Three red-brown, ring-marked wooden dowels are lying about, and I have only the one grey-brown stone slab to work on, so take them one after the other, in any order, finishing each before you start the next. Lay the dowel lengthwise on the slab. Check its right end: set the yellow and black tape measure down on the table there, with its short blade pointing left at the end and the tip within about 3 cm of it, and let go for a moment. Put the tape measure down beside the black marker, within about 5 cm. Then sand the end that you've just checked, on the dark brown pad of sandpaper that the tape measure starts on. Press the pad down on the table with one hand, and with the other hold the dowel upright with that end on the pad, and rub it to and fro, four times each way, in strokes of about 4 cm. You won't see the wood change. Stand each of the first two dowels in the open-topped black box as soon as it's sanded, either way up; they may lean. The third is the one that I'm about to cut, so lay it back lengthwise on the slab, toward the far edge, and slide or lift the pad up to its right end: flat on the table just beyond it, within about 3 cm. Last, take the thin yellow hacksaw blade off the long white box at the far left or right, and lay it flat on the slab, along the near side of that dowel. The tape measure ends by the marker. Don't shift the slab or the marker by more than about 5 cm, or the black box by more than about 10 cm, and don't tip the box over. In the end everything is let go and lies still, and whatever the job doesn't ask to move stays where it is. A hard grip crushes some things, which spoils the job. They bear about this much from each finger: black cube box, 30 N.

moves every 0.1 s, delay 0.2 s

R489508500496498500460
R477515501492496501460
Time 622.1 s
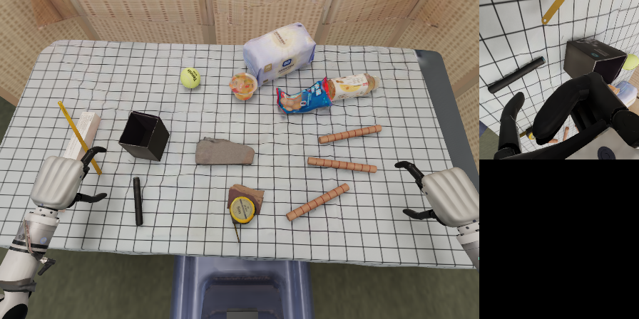C569 R597646288461586532477457587101e620568222 L415650299547579540507452587101e388579227

R471519501490495502477
R472520501490495501491
R472520500490495501500
R481513500494497501500
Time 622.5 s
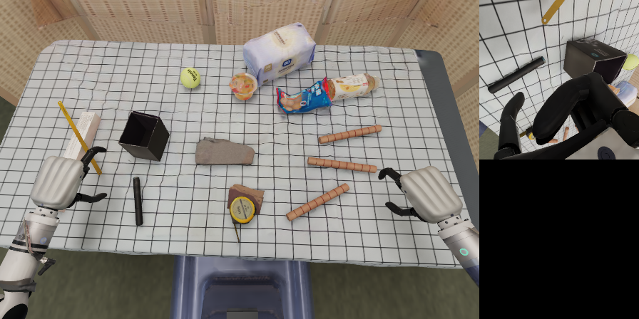C569 R587652288458589520472467590054e620568226 L415650299547579540507452587101e388579227

R481513500493497501500
R475518501491496501500
R469520501490494501500
R479514500493496501500
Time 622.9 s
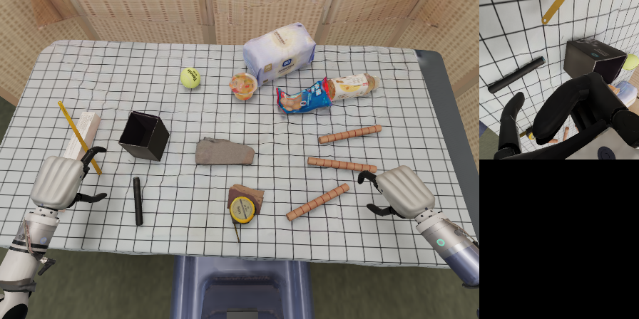C569 R577660288456590505466479592052e618568232 L415650299547579540507452587101e388579227

R480513500493497501500
R477516500492497501500
R476515501492496501500
R481512501494497501500
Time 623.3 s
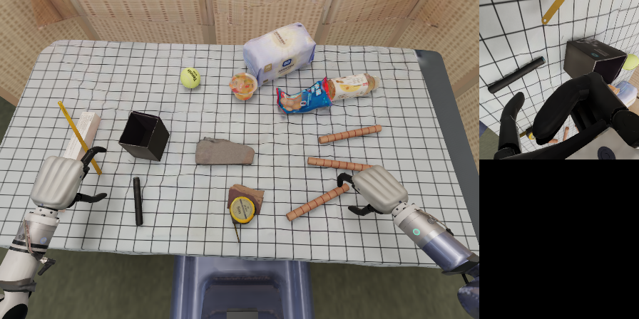C569 R567666288456589492461489592052e616570238 L415650299547579540507452587101e388579227

R487508501496498501500
R490507501497498501500
R492506502497498500500
R492506501497499500500
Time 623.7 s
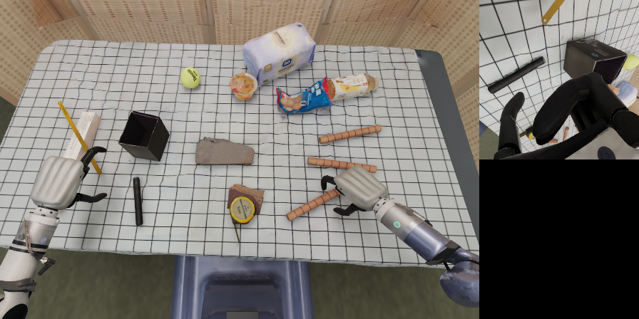C569 R561670288455588485458494591052e614571243 L415650299547579540507452587101e388579227

R493505501498499500500
R493504500498499500500
R495504501
R494503501498499501500
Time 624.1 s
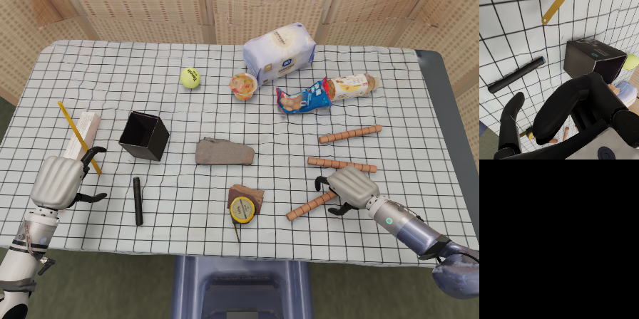C569 R558672288455587480456498590052e612572245 L415650299547579540507452587101e388579227

R494504501
R497503501
hold
hold
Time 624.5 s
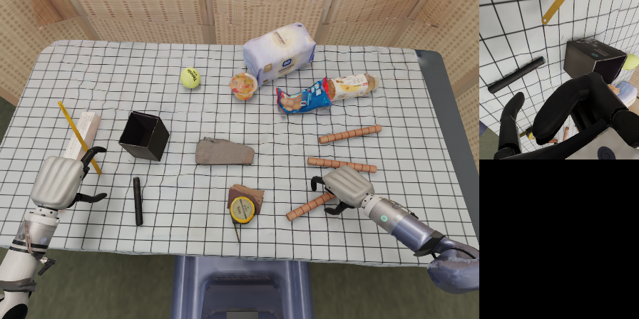C569 R556674288455586478455499589052e611573246 L415650299547579540507452587101e388579227

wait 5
R501509500
R501519500
R499522498
R499522497
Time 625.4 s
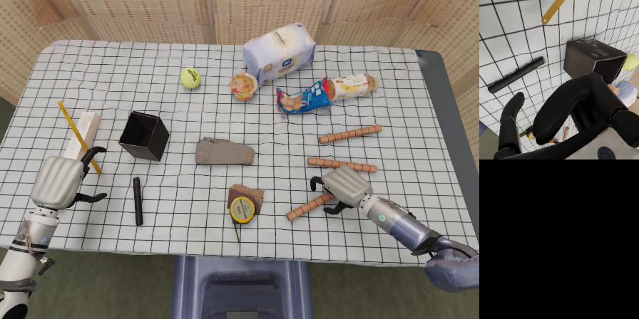C569 R557678289455587479456499590052e610576246 L415650299547579540507452587101e388579227

R499512498499499500460
R499504497499499500460
R499500499500499500480
R500500499500500500482
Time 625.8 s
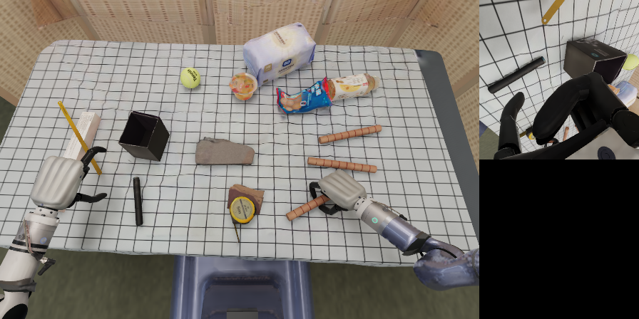C569 R556683288455586478455500589022e609581246 L415650299547579540507452587101e388579227

R500499499500500500482
R500499499500500500482
R500488500
R500478500
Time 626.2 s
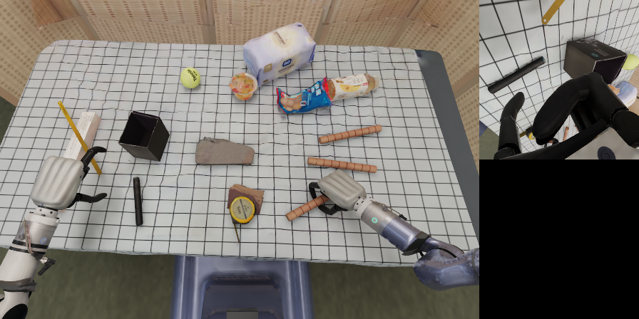C569 R556683288455587477455500589022e609580246 L415650299547579540507452587101e388579227

R501473502
R501472502
R501483502
R501495502
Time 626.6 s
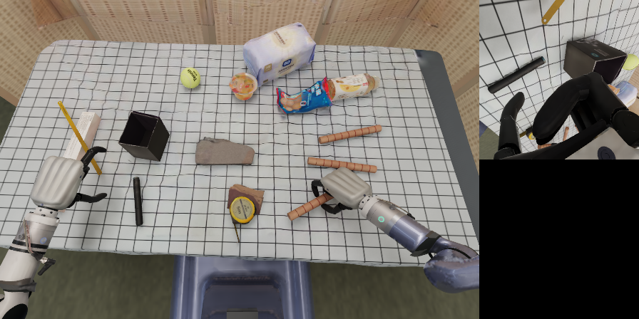C569 R556673288455586477455500589022e611574247 L415650299547579540507452587101e388579227

hold
hold
R488498506
R476495513500499501490
R468493518500498503490
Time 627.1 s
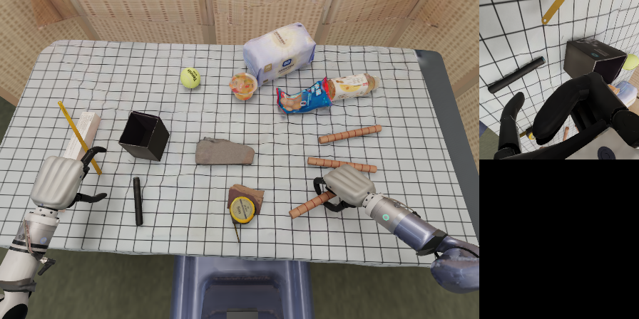C569 R556672289456587477455501589022e611571248 L415650299547579540507452587101e388579227

R468494518500498502490
R467494517499498502490
R479496510
R479497511500498502490
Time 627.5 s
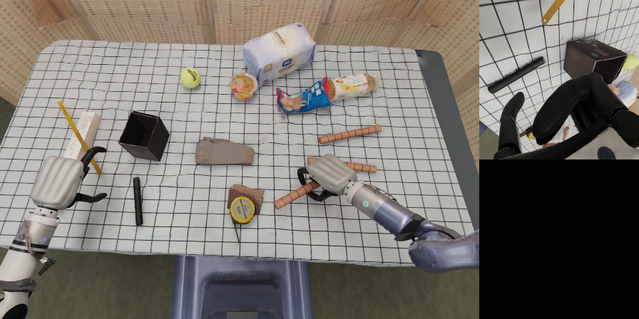C569 R544670295455586476453499588022e607572253 L415650299547579540507452587101e388579227

R473497515
R467494519500498502490
R479497511
R479499512500501501490
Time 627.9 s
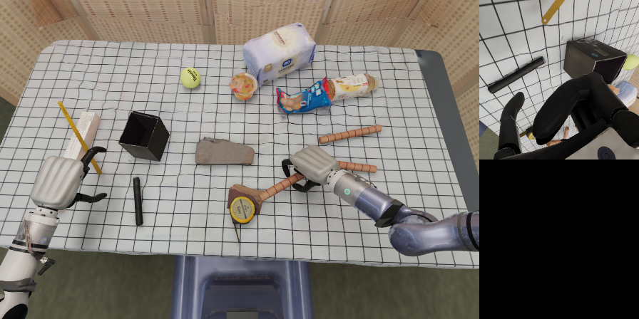C569 R532668302453585475451499587022e602573259 L415650299547579540507452587101e388579227

R473499516500502501490
R466496518500502503490
R479498511
R479500511500506501490
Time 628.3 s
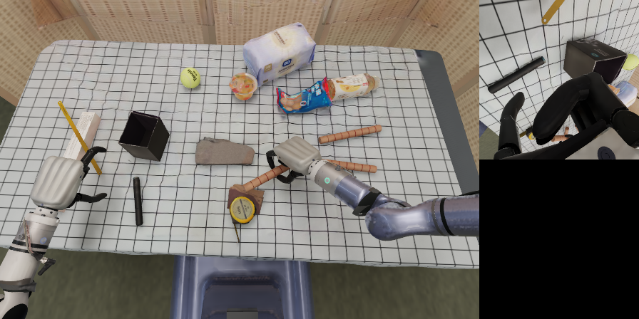C569 R524668307452584475452498588022e596575263 L415650299547579540507452587101e388579227

R474501517500511501490
R465500517499513503490
R479500510499508502490
R480501510499508502490
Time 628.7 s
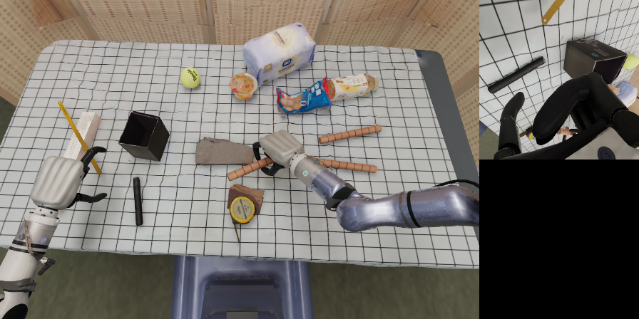C569 R512668313448583482463497593022e586579269 L415650299547579540507452587101e388579227

R475503517500512501490
R467503516500512502490
R468504515499513503490
R469505517499514502490
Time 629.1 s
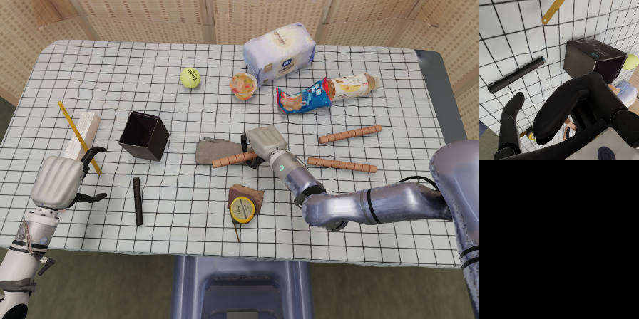C569 R502669319444582489477497597022e573584272 L415650299547579540507452587101e388579227

R471504514500511502490
R477508509500508502490
R483514507500507501490
R489519503499504500490
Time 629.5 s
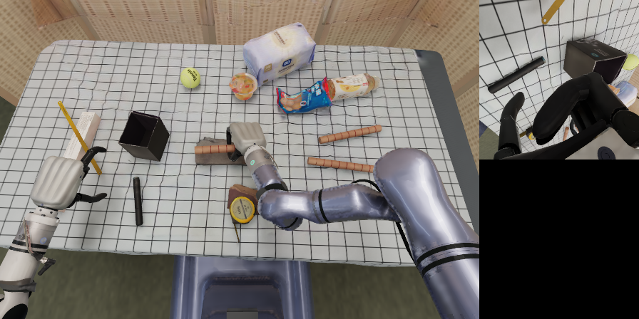C569 R491671325441581499494497600022e559591271 L415650299547579540507452587101e388579227

R493521500
R498513500500500500532
R499504498500500500532
R499501498500500500521
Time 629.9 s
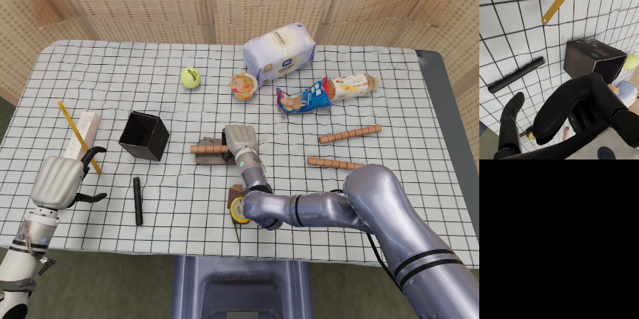C569 R489678327441580501498497600025e552595268 L415650299547579540507452587101e388579227

R500501499500500500506
hold
hold
hold
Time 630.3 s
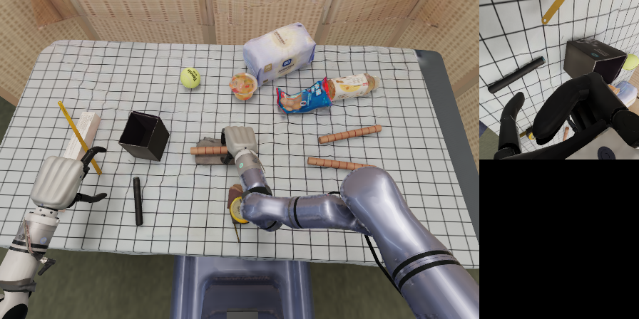C569 R489678326441580501498497600043e552595268 L415650299547579540507452587101e388579227

R500486499
R500471498
R504470495502494499540e514473515
R506477488503488497540e519474514
R509486481504483495534
R508490480505482496520
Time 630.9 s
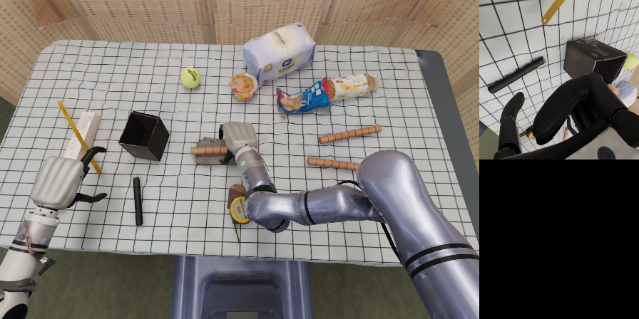C569 R489669323441581498491496600071e557589272 L415650299547579540507452587101e388579227

R509493478504482495510
R508493477504481495500
R508493477504481495500
R508493477504482495500
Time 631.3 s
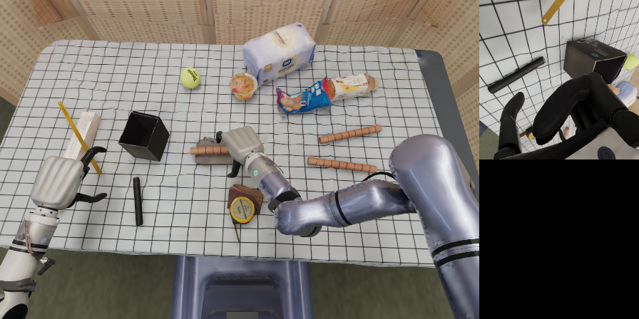C569 R492665314449585488465492593095e566582274 L415650299547579540507452587101e388579227

R508495477504482495500
R508497477504481495500
R507499479504481496500
R506500482504481496500
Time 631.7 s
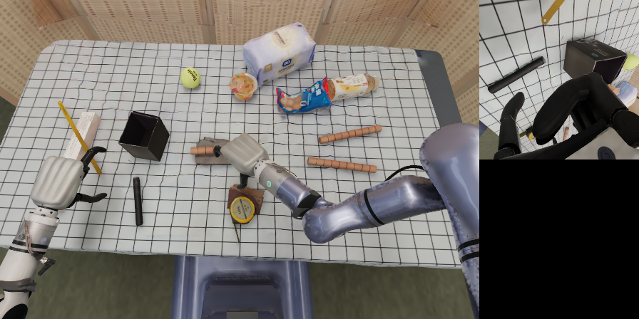C569 R495663304459589480440490580095e573575275 L415650299547579540507452587101e388579227

R506501485503480496500
R506501489503480496500
R506503490504480496500
R505504489504480496500
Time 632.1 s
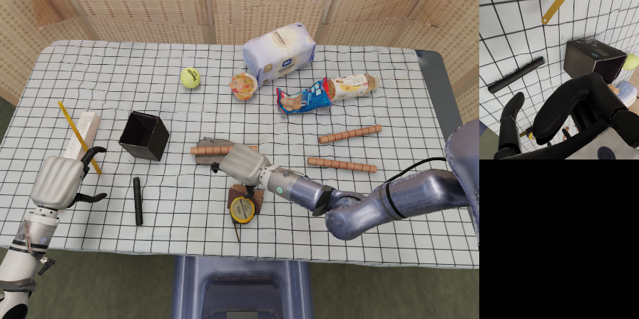C569 R497662296471592473418491556095e577570275 L415650299547579540507452587101e388579227

R506505489505480496500
R505504490505480496500
R504504489504480497500
R503503490504479497500
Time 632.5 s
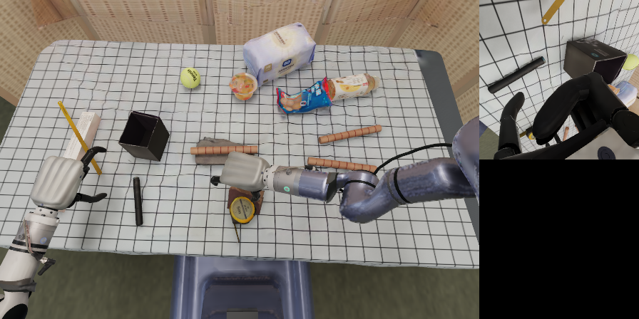C569 R499664291483594470405493532095e576567275 L415650299547579540507452587101e388579227

R503505488504479497500
R502504488504481497500
R501503492502488498500
R500502494502490499500
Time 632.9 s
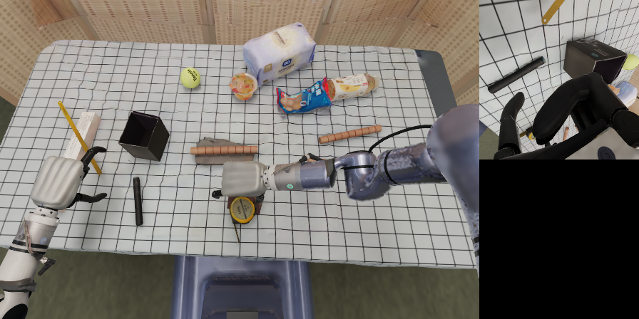C569 R500666287494596471400496507095e570565277 L415650299547579540507452587101e388579227

R501502494502489499500
R501502493501489499500
R501502494501491499500
R501502493502491499500
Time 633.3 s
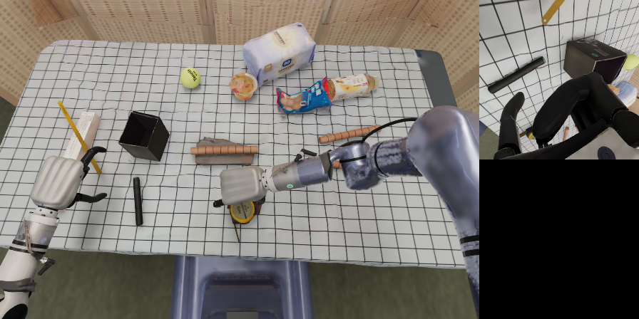C569 R501667285501596473401498490095e564565278 L415650299547579540507452587101e388579227

R501502494502491498500
R500501496501493499500
R499500498500497500500
hold
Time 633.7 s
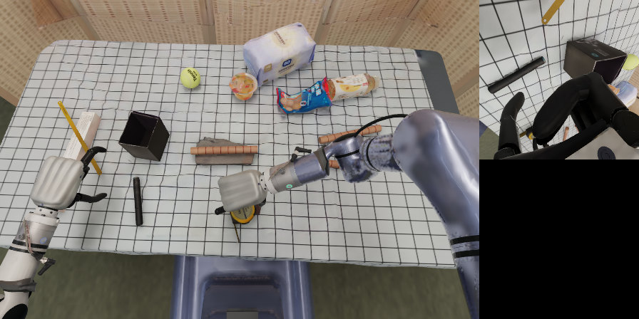C569 R501668283505597475402500480095e561565278 L415650299547579540507452587101e388579227

hold
hold
R501511498500499500500
R502523498500498500500
R503527497
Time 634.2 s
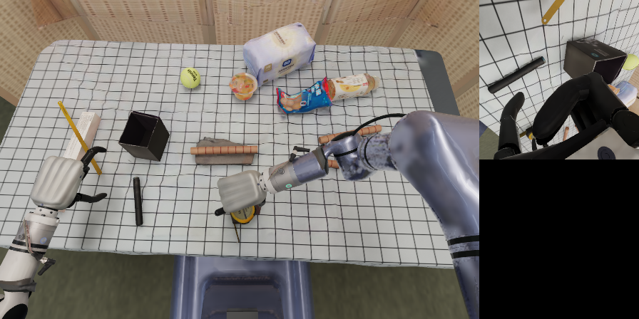C569 R501669282505597476402500478095e560567278 L415650299547579540507452587101e388579227

R501523497
R500514497
R500506498500500500460
R500501500500500500460
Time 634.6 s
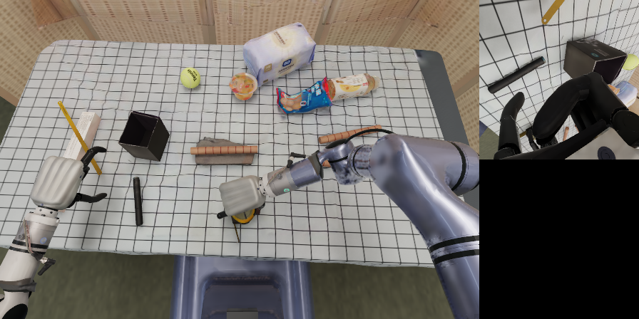C569 R502678282506597476403500476095e559576277 L415650299547579540507452587101e388579227

R500500501500500500460
R500499501500500500460
R499499500500500500460
R499499500500500501460
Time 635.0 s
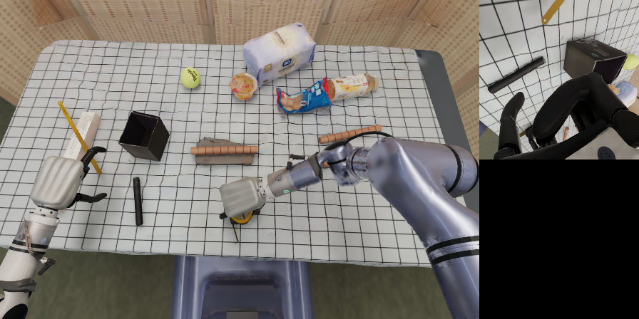C569 R502679282506597476403501476072e559577277 L415650299547579540507452587101e388579227

R500492500
R500484500
R498480502
R498481503
